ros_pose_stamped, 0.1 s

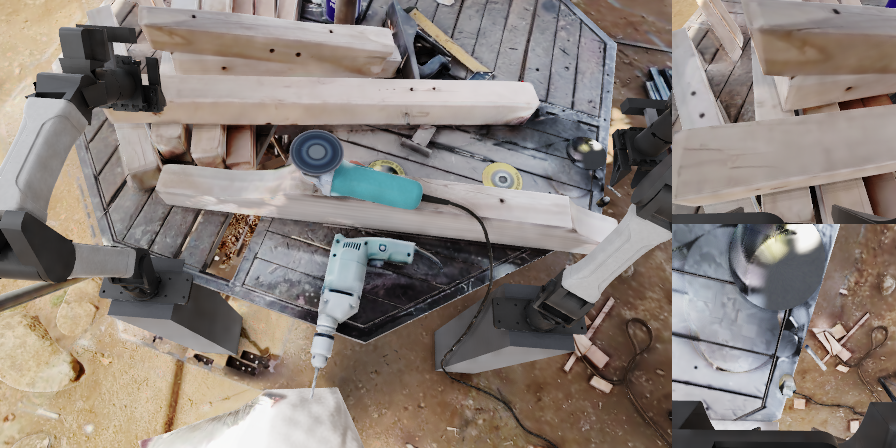R 299 -630 91, 3 -2 -100, -1 -100 2, 44. L 339 442 214, 74 2 -67, 1 -100 -1, 74. Camera -214 6 901, 41 2 -91, 7 -100 1
right_pose: {position: {x: 0.2991, y: -0.6298, z: 0.0914}, orientation: {x: 1.000, y: -0.005, z: 0.014, w: 0.008}}
right_gripper: {position: 0.0443}
left_pose: {position: {x: 0.3390, y: 0.4425, z: 0.2140}, orientation: {x: -0.914, y: -0.003, z: -0.407, w: 0.008}}
left_gripper: {position: 0.0740}

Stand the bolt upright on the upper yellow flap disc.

right_pose: {position: {x: 0.2961, y: -0.6319, z: 0.0848}, orientation: {x: 1.000, y: -0.005, z: 0.000, w: 0.002}}
right_gripper: {position: 0.0438}
left_pose: {position: {x: 0.3390, y: 0.4423, z: 0.2140}, orientation: {x: -0.914, y: -0.003, z: -0.407, w: 0.008}}
